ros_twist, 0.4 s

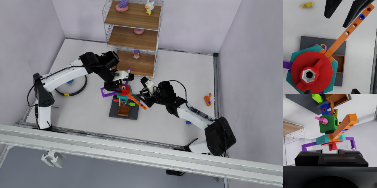R 233 -86 210, 34 84 -42, -87 44 20, 28. L 232 18 250, 6 -46 -88, -99 -12 0, 43. Camera -390 -180 1202, 53 7 -84, 15 -99 1

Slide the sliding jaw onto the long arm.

right_twist: {linear: {x: 0.089, y: -0.069, z: -0.045}, angular: {x: -0.18, y: 0.06, z: -0.32}}
right_gripper: {position: 0.029}
left_twist: {linear: {x: -0.033, y: 0.002, z: 0.053}, angular: {x: -0.16, y: -0.05, z: 0.30}}
left_gripper: {position: 0.044}
